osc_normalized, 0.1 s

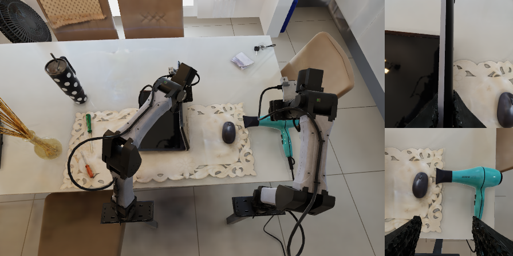R 276 -311 314, 45 0 -89, 2 -100 0, 60. L 429 37 220, 55 -5 -83, 2 -100 8, 13. Camera -123 21 996, 45 -3 -89, -5 -100 1

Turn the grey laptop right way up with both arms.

[0.000, 0.000, 0.000, 0.000, 0.000, 0.000, -0.28, -0.042, 0.017, -0.001, -0.012, 0.007, -0.119, 1.00]
